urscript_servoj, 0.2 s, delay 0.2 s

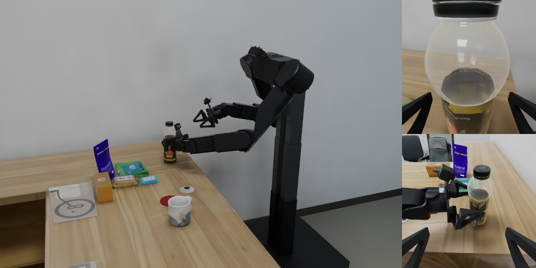R joints 26 6 -3 -130 -7 -1 36, 309 -221 216, 93 3 -36, 2 -100 -1, 99. L joints 35 11 -43 43 5 -38 7, 457 -239 124, 23 -96 -18, -97 -24 0, 99. Camera 970 1697 895, -31 -89 -34, -94 33 0
servoj([0.4505, 0.1042, -0.0478, -2.2758, -0.1253, -0.0199, 0.6287]) # right
rq_move(2) # right
servoj([0.6110, 0.1990, -0.7470, 0.7423, 0.0907, -0.6608, 0.1195]) # left
rq_move(2) # left

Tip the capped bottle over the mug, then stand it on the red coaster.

servoj([0.6350, 0.2193, -0.7830, 0.6826, 0.1093, -0.6292, 0.1447]) # left
